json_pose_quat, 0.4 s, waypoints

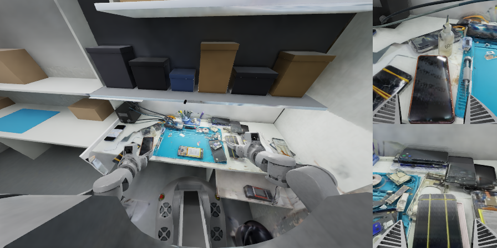R 303 -288 58, 78 -7 -62, -6 -100 4, 95. L 251 284 49, 79 12 -61, 11 -99 -5, 93. Base. Camera -108 25 590, 75 0 -66, 0 -100 -1
{"right": {"position": [0.303, -0.288, 0.058], "rotation": [0.029, 0.901, -0.017, 0.432], "gripper": 0.095}, "left": {"position": [0.251, 0.284, 0.049], "rotation": [0.048, -0.895, -0.041, -0.441], "gripper": 0.093}, "base": [0.000, 0.000, 0.000]}

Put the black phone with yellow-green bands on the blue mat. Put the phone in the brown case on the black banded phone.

{"right": {"position": [0.332, -0.287, 0.031], "rotation": [0.026, 0.899, -0.021, 0.436], "gripper": 0.096}, "left": {"position": [0.289, 0.294, 0.022], "rotation": [0.057, -0.897, -0.046, -0.435], "gripper": 0.094}}
